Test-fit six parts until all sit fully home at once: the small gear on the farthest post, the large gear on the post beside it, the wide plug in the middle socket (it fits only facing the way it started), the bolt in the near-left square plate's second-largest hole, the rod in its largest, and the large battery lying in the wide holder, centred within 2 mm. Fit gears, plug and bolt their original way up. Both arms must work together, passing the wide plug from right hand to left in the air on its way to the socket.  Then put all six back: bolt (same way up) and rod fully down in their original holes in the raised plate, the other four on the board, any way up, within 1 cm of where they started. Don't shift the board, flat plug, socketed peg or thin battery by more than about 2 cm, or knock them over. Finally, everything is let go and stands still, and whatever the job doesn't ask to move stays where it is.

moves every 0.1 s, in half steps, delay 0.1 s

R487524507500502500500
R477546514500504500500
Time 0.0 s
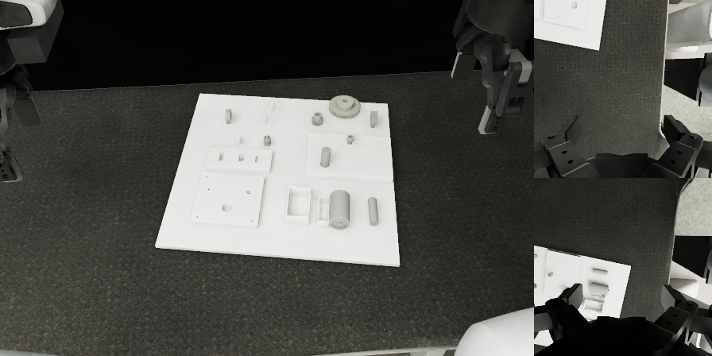C547 R564604373501600502509502400085e572521253 L437608359502600496509496400085e448520244

R464572523498508500500
R454592524496510502500
R448602528496510502500
R458582521496508502500
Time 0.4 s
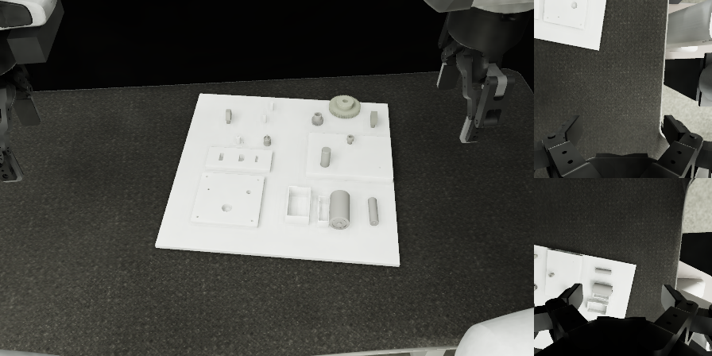C547 R560611376502600503507503400085e571519258 L437608359502600496509496400085e448520244

R458582521496510502495
R456582523498512502495
R452590524498512502500
R458576519498510502500
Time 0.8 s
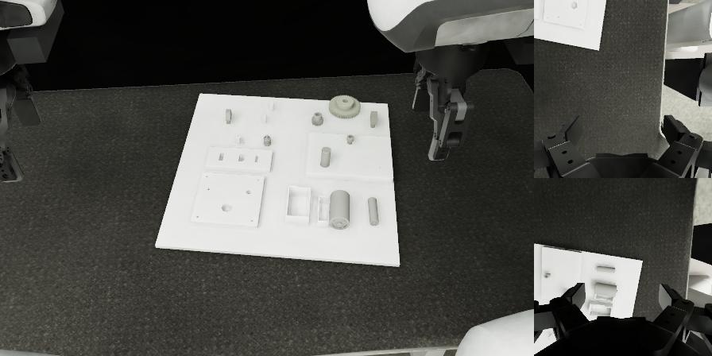C547 R555622379502600503503503400080e570516267 L437608359502600496509496400085e448520244

R456580519496510504500
R456582521496510504500
R452590524496512504500
R458576519496510502500
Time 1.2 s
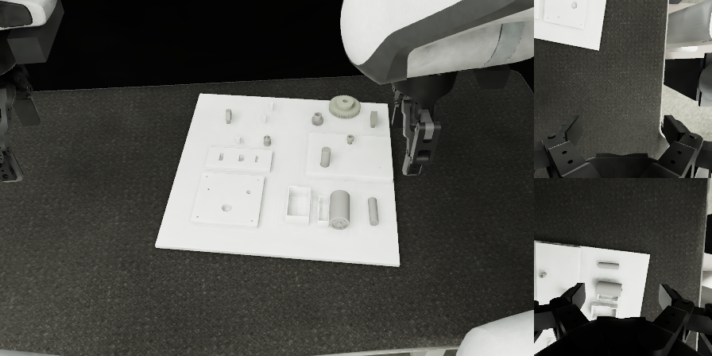C547 R550632382502600502500502400080e568514278 L437608359502600496509496400085e448520244

R456580521496510502500
R454582524498510502500
R449588532498510504500
R458574527496508502500
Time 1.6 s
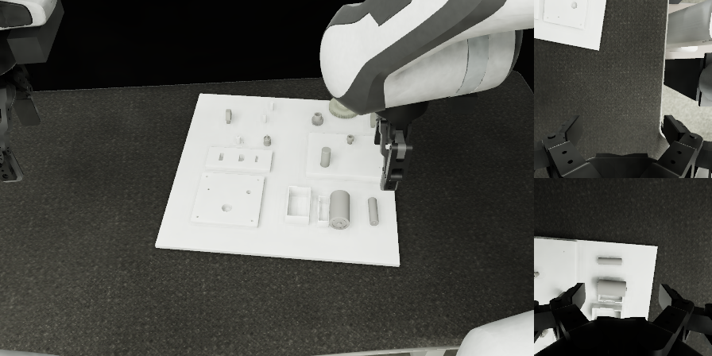C547 R545642385501600502496502400080e566513289 L437608359502600496509496400085e448520244

R458578527496510502496
R460578529496510502500
R460576529498508500500
R464572527498506500500
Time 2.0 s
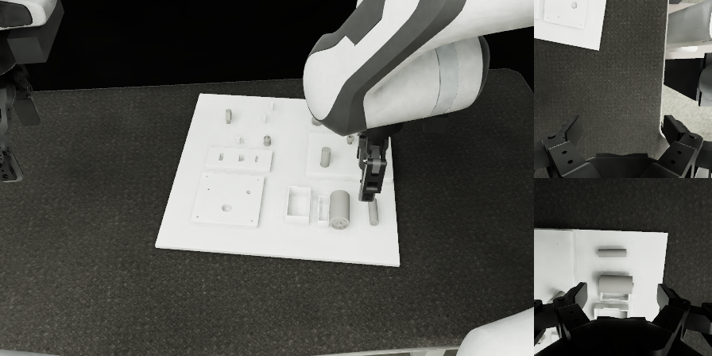C547 R540652388500600501492501400076e564514301 L437608359502600496509496400085e448520244

R470560522
R477552516
R483544515498504500500
R487540511
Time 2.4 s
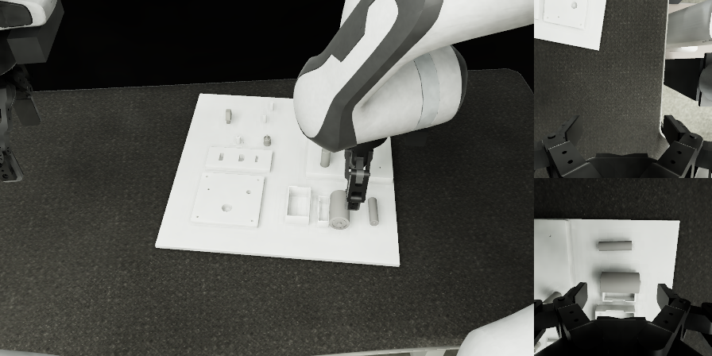C547 R536659390500600500490500400076e563516311 L437608359502600496509496400085e448520244

R487536509
R489534509
R489534507
R489534507
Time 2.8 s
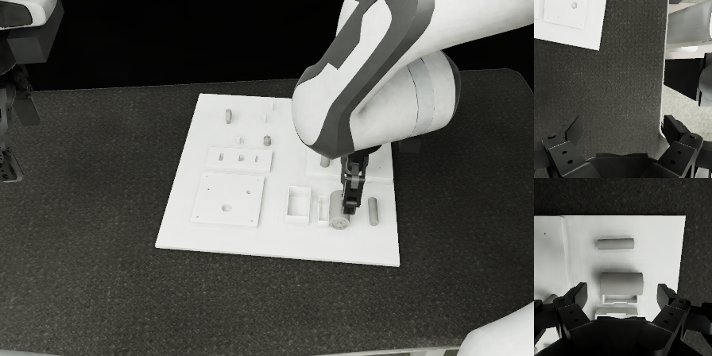C547 R535663391500600500489500401076e562517315 L437608359502600496509496400085e448520244

R491530507
R492526505
R494520505
R494516505
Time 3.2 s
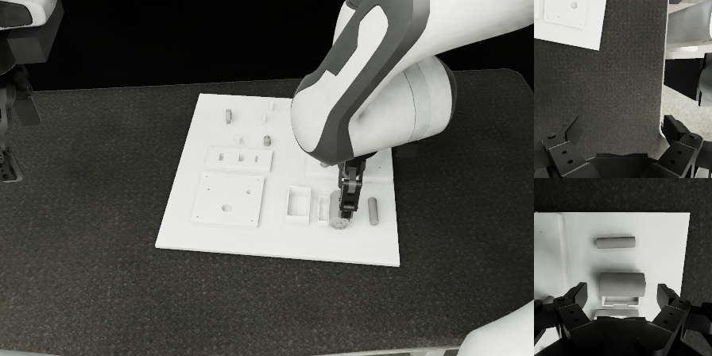C547 R535665391499600500489500401076e562518318 L437608359502600496509496400085e448520244

R496512506
R496512506
R496512504
R498510502
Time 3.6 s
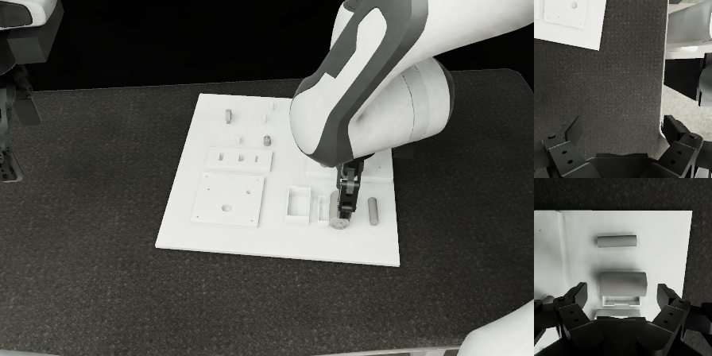C547 R534666391500600500489500401076e562518319 L437608359502600496509496400085e448520244

R500506502
hold
hold
R502496500
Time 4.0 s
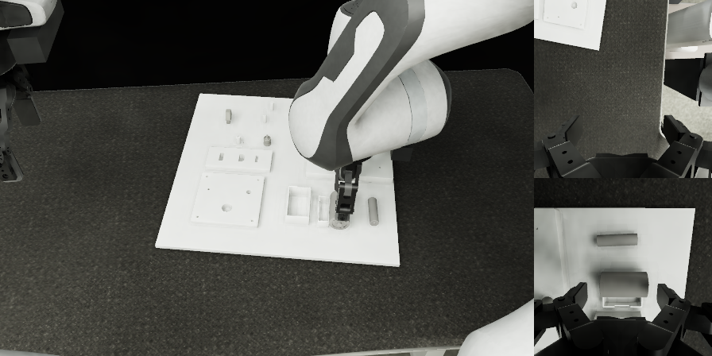C547 R534667392500600500489500401076e562519320 L437608359502600496509496400085e448520244

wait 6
R500502496
R498508496
R496512494
R496518494
R498524494
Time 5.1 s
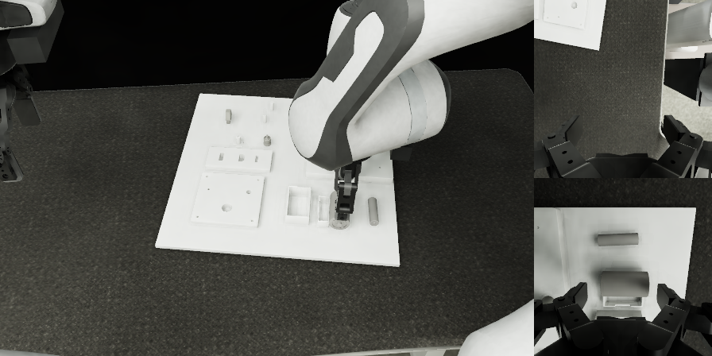C547 R534667392500600500489500401076e562519320 L437608359502600496509496400085e448520244

R498522494
R500518494
R500514496
R500510496
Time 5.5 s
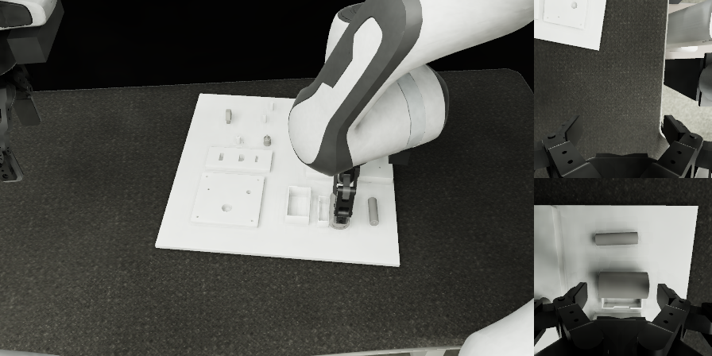C547 R534669391500600500489500401076e561520322 L437608359502600496509496400085e448520244

R500508498
R500508496
R500508496
R500506496
R500504498
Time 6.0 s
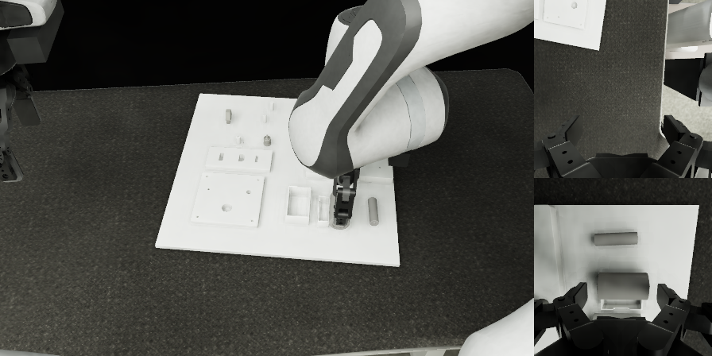C547 R534670391500600500489500401076e561520322 L437608359502600496509496400085e448520244

hold
hold
hold
R500498500500500500460
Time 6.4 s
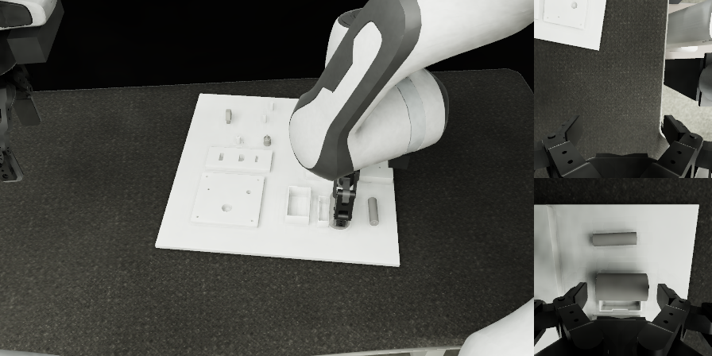C547 R534670391500600500489500401076e561520323 L437608359502600496509496400085e448520244

R500498500500500500460
R500498500500500500460
R500498500500500500460
R500498500500500500460
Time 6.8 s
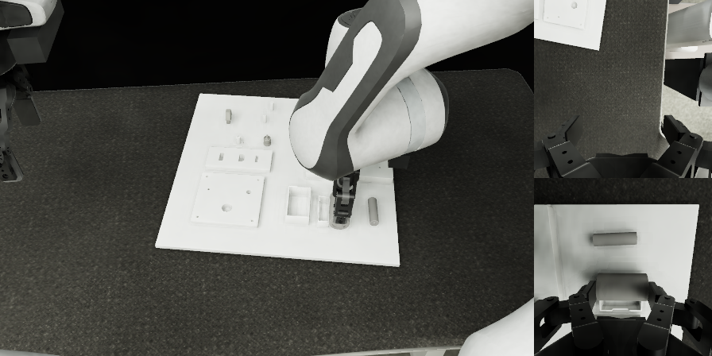C547 R534670391500600500489500401055e561520323 L437608359502600496509496400085e448520244

R500498500500500500460
R500498500500500500460
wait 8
R500488500
R500478500
R500464500
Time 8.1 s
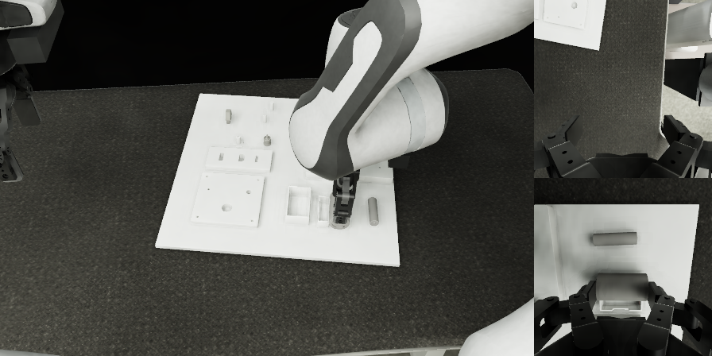C547 R534670391500600500489500401055e561520322 L437608359502600496509496400085e448520244

R500450496
R490438495
R476428494
R452442498
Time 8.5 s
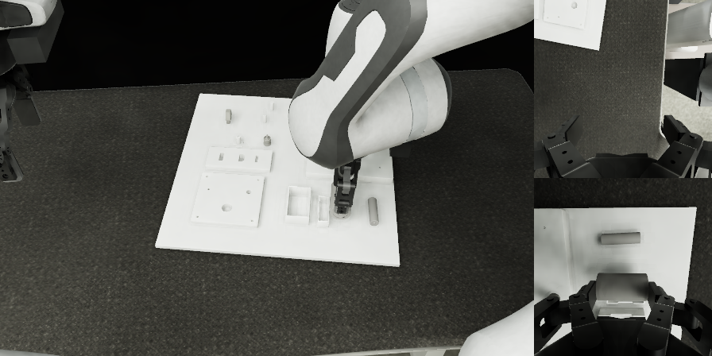C547 R533664392500600502488502401055e562518318 L437608359502600496509496400085e448520244

R436460503
R429478506496498502490
R435492507494498502490
R447500506494500502490
